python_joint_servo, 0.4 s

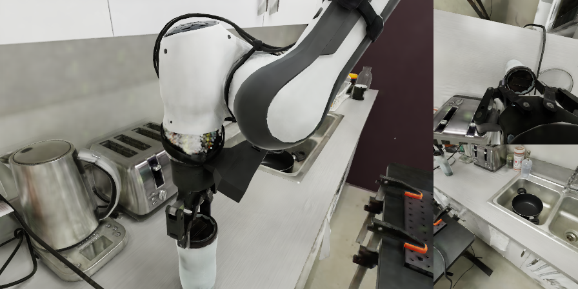R joints 21 31 14 -114 -14 145 36, 496 352 171, 0 0 -100, -15 99 0, 78. Camera 284 617 526, 48 -75 -46, -84 -54 2
arm.servo_j([0.364, 0.537, 0.251, -1.996, -0.246, 2.524, 0.630])
arm.gripper.move(0.078)

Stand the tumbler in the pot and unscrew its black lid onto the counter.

arm.servo_j([0.362, 0.524, 0.253, -2.009, -0.243, 2.524, 0.630])
arm.gripper.move(0.037)
